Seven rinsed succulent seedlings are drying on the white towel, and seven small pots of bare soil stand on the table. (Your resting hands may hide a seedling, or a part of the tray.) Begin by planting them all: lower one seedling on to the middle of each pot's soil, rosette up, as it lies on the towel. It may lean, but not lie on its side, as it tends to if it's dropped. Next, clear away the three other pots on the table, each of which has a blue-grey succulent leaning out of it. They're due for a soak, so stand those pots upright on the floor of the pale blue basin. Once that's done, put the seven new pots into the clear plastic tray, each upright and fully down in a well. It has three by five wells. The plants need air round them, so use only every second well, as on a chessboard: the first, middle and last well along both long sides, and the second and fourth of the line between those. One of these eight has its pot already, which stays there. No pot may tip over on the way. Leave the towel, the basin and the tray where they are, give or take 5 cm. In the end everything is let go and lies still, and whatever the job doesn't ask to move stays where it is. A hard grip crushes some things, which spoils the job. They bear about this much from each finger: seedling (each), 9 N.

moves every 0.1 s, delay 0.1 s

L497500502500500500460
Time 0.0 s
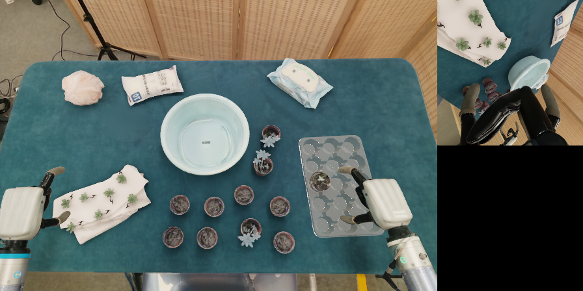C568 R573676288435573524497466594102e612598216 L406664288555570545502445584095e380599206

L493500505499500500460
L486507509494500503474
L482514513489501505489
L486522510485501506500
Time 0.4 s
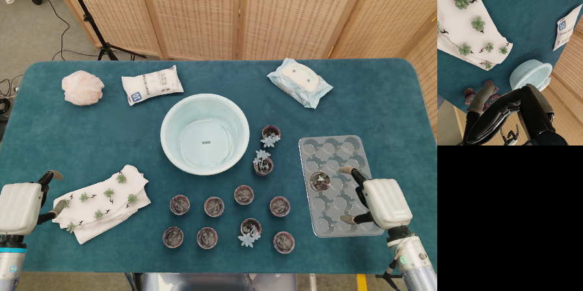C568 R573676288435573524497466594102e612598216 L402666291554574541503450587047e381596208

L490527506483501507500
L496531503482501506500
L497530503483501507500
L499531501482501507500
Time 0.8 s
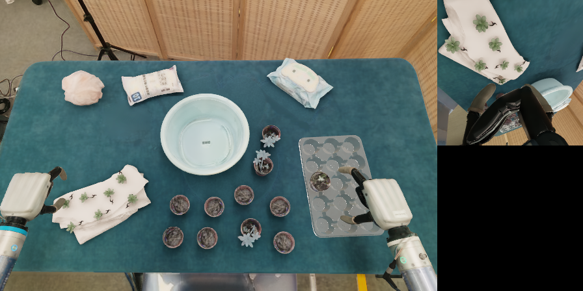C568 R573676288435573524497466594102e612598216 L398677293546586521508473596045e382590215

L499529501483500506500
L500517501490500503500
L499514500495500501500
L498517499496500501500
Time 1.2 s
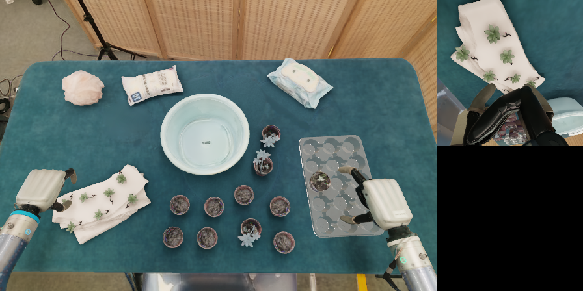C568 R573676288435573524497466594102e612598216 L398687294540592504510491599045e385587222

L501517499496500501500
L501513500497500501500
L500510500497500501500
L499509500
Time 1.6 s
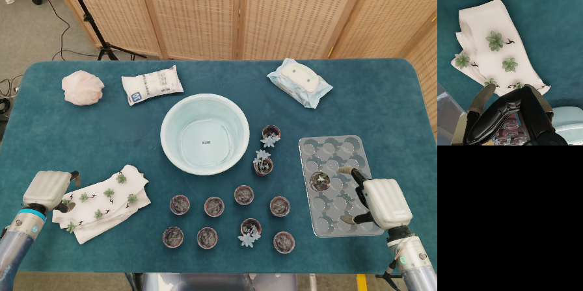C568 R573676288435573524497466594102e612598216 L398693294538592499510497599045e386590224

L500508500498500501500
L500508499
L500507500
L500507500498500500500
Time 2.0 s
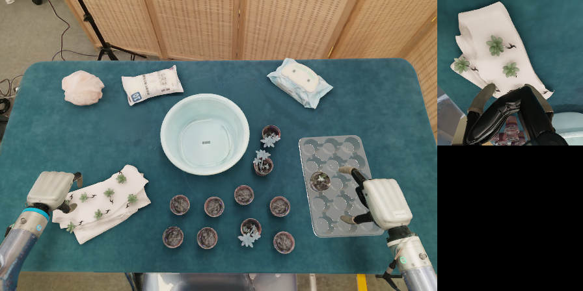C568 R573676288435573524497466594102e612598216 L398696294537593497510499599045e386592226

L500504499
hold
hold
hold
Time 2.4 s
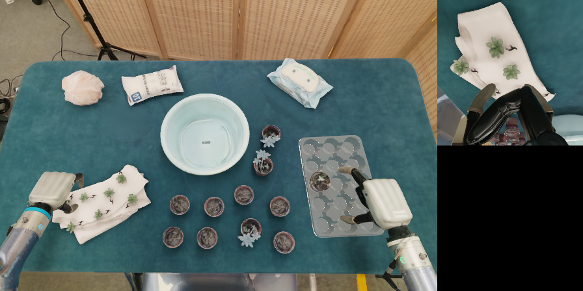C568 R573676288435573524497466594102e612598216 L398697294537593496511500599045e387593226

L500507500
L500514501
L502518500
L501519499
L501514499
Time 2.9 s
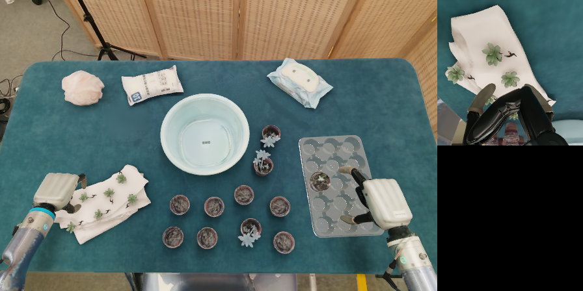C568 R573676288435573524497466594102e612598216 L398703294537593496510500599045e388598227

L500509499
L500504499500500501477
L500502499500500501477
L501501500500500499493
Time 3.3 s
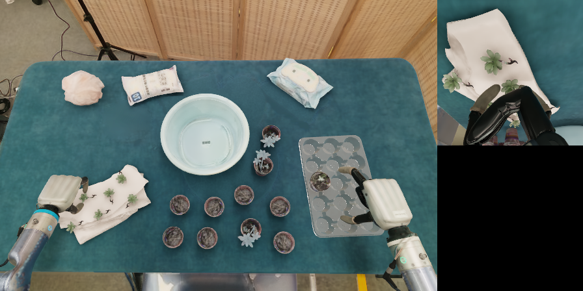C568 R573676288435573524497466594102e612598216 L398706294536593495511501599025e388600227

hold
hold
hold
hold
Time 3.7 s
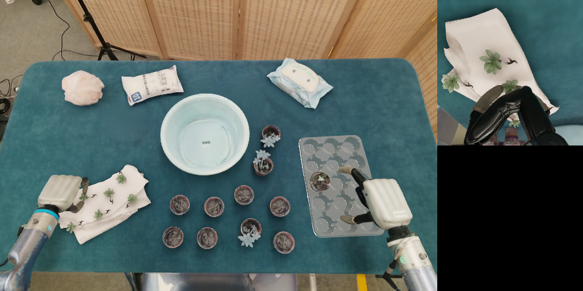C568 R573676288435573524497466594102e612598216 L398706294537593495511501599020e388600227

L500496499
L500492500
L507481500
L515472500501501500500
L526474501501506499500
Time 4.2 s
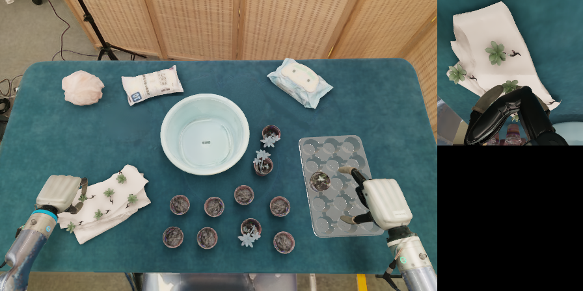C568 R573676288435573524497466594102e612598216 L400701293537593495511501599020e388596227

L530482500501510500500
L521491500500507500500
L521494499500507500500
L527494498500511501500
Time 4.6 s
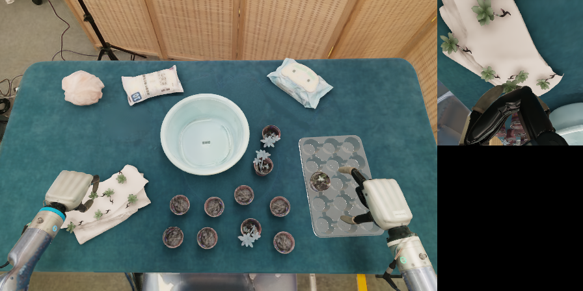C568 R573676288435573524497466594102e612598216 L410695293536593492521500598020e388591228

L535493498500513500500
L534495498500513500500
L535496498500513500500
L534497497500512500500
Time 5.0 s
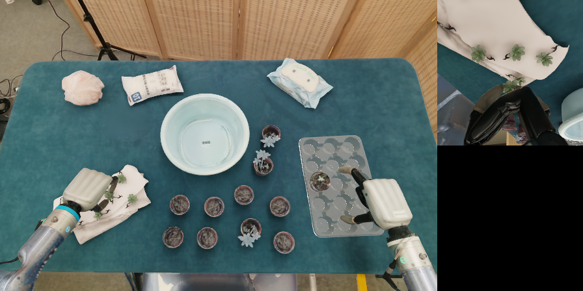C568 R573676288435573524497466594102e612598216 L425692292534593485540501592020e390589231

L535498497500512500500
L536499497500513500500
L535499497500513499500
L535500497500513500500
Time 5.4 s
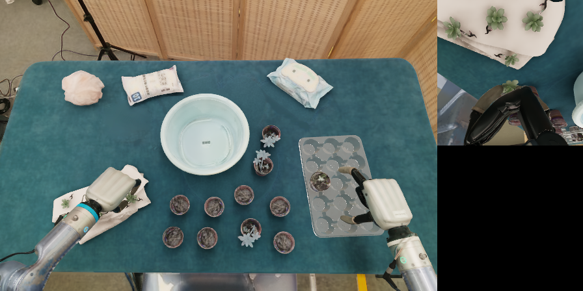C568 R573676288435573524497466594102e612598216 L440692290531593479556500583020e393589235

L535500498500513500500
L535500499500512500500
L532501499501512500500
L531502499500511500500
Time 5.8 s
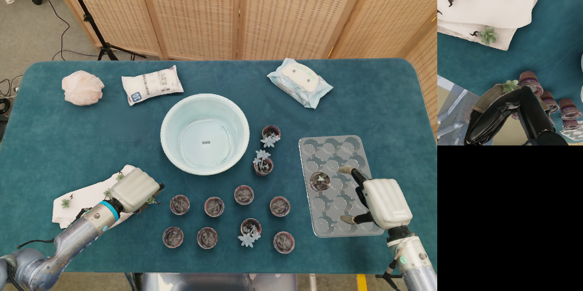C568 R573676288435573524497466594102e612598216 L452692290527593474568500573020e396590239

L525503499500509500500
L521501499500507500500
L512501499500505501500
L510503501
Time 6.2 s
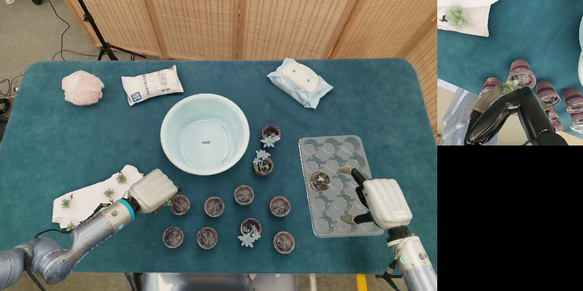C568 R573676288435573524497466594102e612598216 L462693289524593471576501565020e400592243

L509505501
L509505500
L507504500501501499500
L506504501
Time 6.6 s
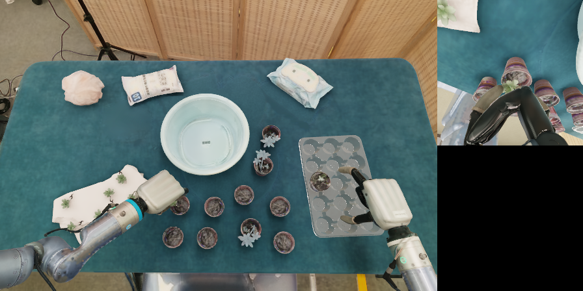C568 R573676288435573524497466594102e612598216 L465695289523593471577501564020e402594244

L506504500
L506503501
L505502501
L502501501
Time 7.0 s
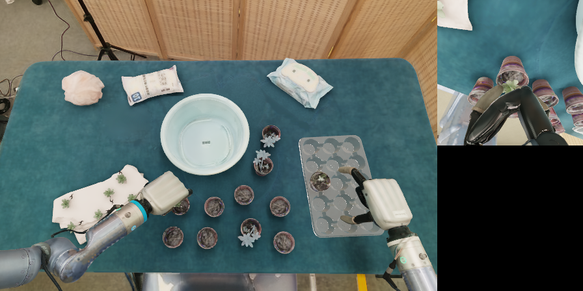C568 R573676288435573524497466594102e612598216 L468696288523593471578500563020e403596245

hold
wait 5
L500504500
L500507500
L500505499499500500527
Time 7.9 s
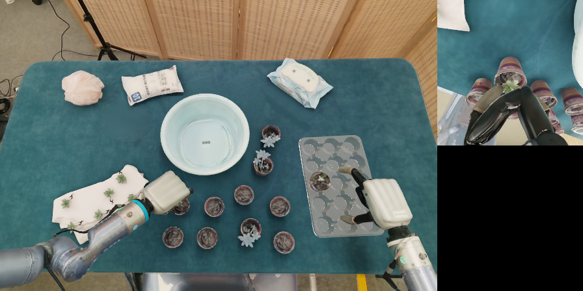C568 R573676288435573524497466594102e612598216 L468697289523593472578500563020e403597245

L499501499499500500527
L499495500500501500514
L499491500500501500505
L490484501
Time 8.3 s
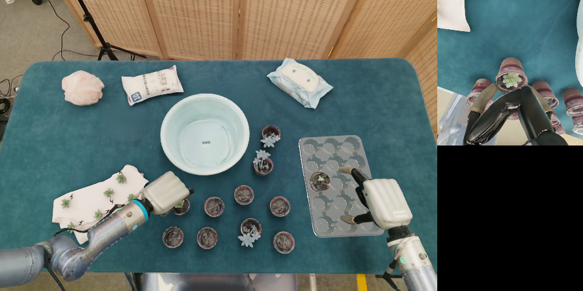C568 R573676288435573524497466594102e612598216 L468697289523593471578500563037e403596245

L481480502
L470486505503503502500
L467493504504505503500
L462499504504507505500
